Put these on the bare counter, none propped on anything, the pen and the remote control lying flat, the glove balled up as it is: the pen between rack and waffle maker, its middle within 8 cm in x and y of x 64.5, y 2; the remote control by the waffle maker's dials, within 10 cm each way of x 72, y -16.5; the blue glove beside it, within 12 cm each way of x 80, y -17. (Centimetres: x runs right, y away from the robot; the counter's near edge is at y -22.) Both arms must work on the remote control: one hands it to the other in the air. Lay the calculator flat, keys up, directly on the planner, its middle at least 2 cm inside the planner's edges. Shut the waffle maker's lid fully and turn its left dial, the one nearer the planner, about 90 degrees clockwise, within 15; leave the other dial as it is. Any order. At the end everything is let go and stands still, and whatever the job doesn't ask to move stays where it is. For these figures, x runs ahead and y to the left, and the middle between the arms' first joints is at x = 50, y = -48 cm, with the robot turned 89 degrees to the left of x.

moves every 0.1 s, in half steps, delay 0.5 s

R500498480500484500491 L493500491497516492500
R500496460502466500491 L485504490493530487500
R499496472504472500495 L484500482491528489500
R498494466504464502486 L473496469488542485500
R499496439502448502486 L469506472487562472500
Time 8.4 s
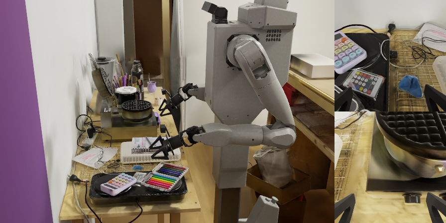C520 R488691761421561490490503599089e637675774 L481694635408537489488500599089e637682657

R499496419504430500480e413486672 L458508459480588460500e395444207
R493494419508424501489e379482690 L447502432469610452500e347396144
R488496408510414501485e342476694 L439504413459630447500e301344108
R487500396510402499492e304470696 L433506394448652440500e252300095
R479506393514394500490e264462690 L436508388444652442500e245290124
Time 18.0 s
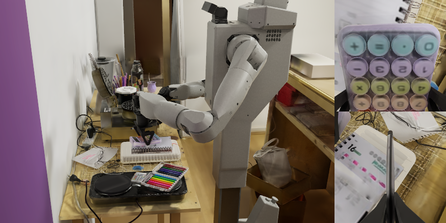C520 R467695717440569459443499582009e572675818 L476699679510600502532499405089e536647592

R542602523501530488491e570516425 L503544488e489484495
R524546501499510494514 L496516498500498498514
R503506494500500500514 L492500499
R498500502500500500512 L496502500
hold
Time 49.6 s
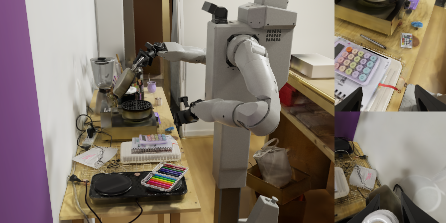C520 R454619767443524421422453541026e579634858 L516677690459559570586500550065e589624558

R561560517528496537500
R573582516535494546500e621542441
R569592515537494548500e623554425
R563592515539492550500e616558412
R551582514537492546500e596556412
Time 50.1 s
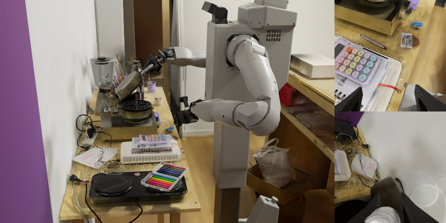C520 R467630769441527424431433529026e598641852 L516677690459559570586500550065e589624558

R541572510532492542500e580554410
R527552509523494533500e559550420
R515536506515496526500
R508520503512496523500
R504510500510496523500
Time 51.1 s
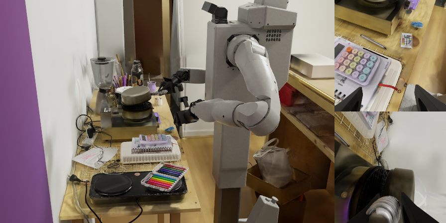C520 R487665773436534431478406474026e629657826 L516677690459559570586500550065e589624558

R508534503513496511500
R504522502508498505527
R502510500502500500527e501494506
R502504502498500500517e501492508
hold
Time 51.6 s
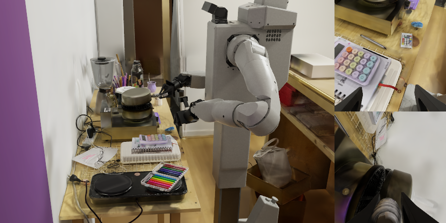C520 R488670772434530431496407464026e632659821 L516677690459559570586500550065e589624558

hold
hold
hold
hold
hold
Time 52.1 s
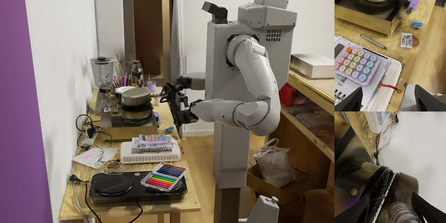C520 R489673773434531432499408460053e634657823 L516677690459559570586500550065e589624558

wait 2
R520490520
R540480541
R554478556
R561480549
R552486540
R539488532
R521494514
R508496501
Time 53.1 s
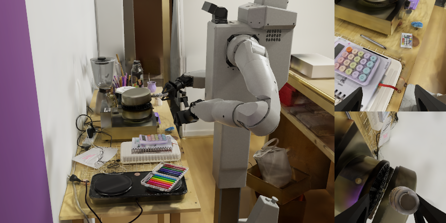C520 R493670779433530432499408460053e637653824 L516677690459559570586500550065e589624558

hold
R500496498
R500496498
R500496498
hold
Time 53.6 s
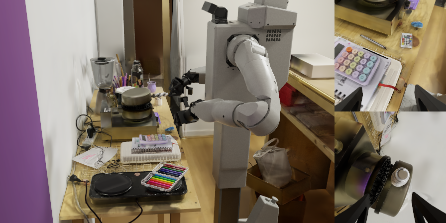C520 R502668787433531432498408460053e647646823 L516677690459559570586500550065e589624558

hold
hold
hold
hold
hold
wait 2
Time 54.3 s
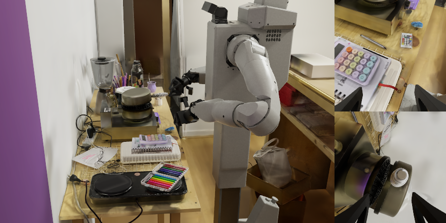C520 R502667787433531432498408461053e647646822 L516677690459559570586500550065e589624558

hold
hold
hold
hold
hold
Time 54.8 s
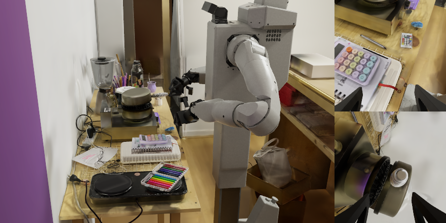C520 R502667787433531432498408461053e647646822 L516677690459559570586500550065e589624558

done
